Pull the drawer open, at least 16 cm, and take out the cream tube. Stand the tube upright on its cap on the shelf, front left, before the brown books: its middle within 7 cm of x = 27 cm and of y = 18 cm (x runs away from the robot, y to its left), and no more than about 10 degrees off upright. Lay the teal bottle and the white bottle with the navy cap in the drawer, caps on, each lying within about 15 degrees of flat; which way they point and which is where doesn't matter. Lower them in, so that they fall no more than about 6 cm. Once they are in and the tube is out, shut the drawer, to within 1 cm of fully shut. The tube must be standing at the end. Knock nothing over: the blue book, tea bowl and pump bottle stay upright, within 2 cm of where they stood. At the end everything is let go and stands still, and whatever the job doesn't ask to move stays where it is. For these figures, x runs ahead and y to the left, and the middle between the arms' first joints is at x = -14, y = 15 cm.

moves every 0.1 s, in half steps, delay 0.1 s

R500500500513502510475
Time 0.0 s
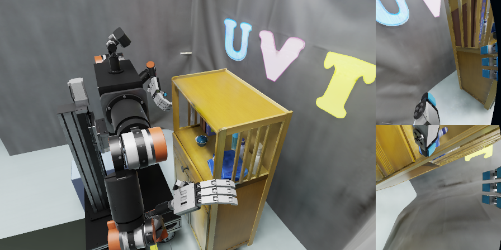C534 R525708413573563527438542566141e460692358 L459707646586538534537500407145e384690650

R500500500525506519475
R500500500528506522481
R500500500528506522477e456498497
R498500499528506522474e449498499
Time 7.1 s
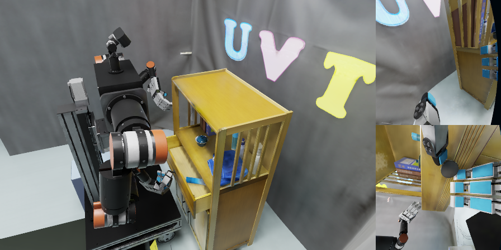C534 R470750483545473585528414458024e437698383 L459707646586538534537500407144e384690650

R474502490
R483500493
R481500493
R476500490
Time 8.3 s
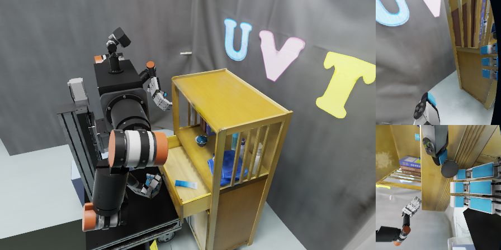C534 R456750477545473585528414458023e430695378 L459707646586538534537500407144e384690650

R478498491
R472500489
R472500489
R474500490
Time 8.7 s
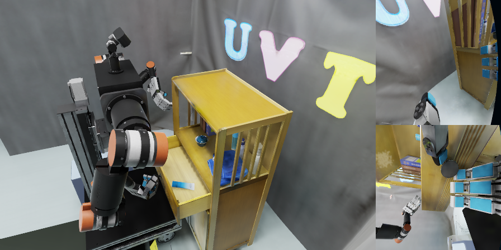C534 R451750476545473585528414458024e428694377 L459707646586538534537500407144e384690650

R474500490
R472500489
R472500489
R483500493
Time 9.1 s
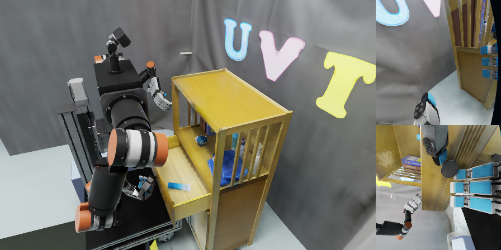C534 R445750473545473585528414458024e426692376 L459707646586538534537500407144e384690650

R485500494
R481500493
R486500497500500500540
R496500500500500500540
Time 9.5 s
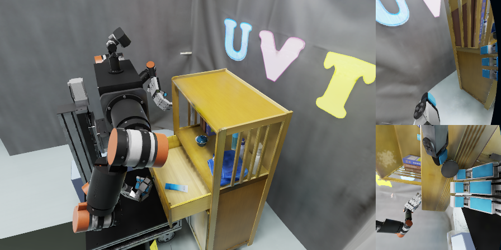C534 R442750472545473585528414458033e425692376 L459707646586538534537500407144e384690650

R500500500500500500522
R501500498500500500507
hold
hold
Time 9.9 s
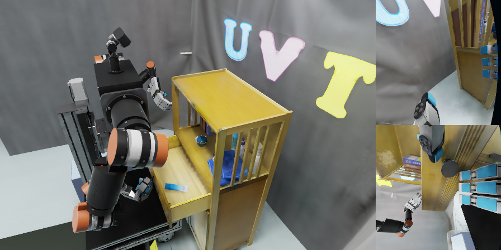C534 R442750472545473585528414458062e424692376 L459707646586538534537500407144e384690650

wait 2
R491500496
R481500493
R480502492
R481502493
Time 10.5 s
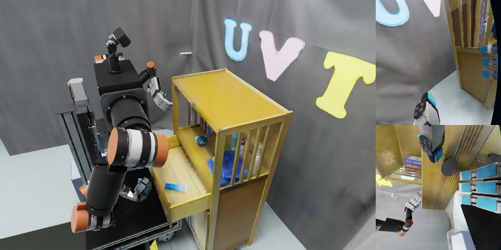C534 R440750471545473585528414458062e423691375 L459707646586538534537500407144e384690650

R483500495
R484500496
R487500495
R491500496
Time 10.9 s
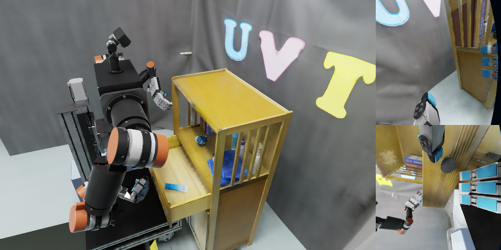C534 R436750470545473585528414458062e422690375 L459707646586538534537500407144e384690650

R489492496
R483482493
R481480493
R481480493
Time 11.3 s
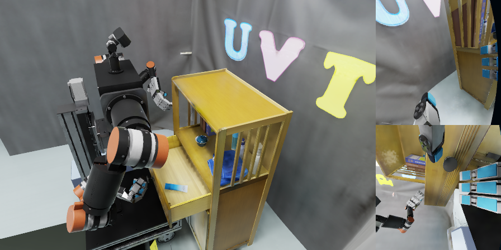C534 R433748468545473585528414458063e421689374 L459707646586538534537500407144e384690650

R489488496
R496496499
hold
hold
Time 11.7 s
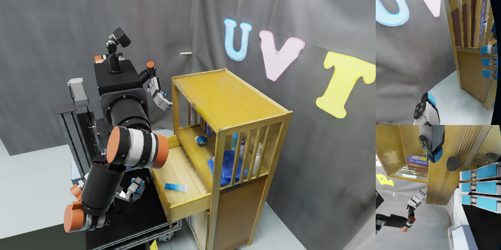C534 R432746468545473585528414458063e419688374 L459707646586538534537500407144e384690650

hold
R503504497499502502500e499500502
R515512491497510507500e501502503
R527522481492520514500e504504506
R537532472490526520500e507508509
R539538466490532524500e510508508
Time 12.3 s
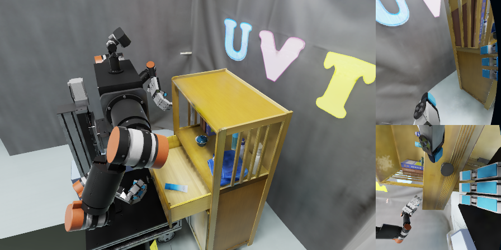C534 R436750464555481581530414459063e420689374 L459707646586538534537500407144e384690650

R537540463490536530500e511510511
R526538463490538535500e513512512
R515534463491540539500e514512514
R501528470492538542500e514512514
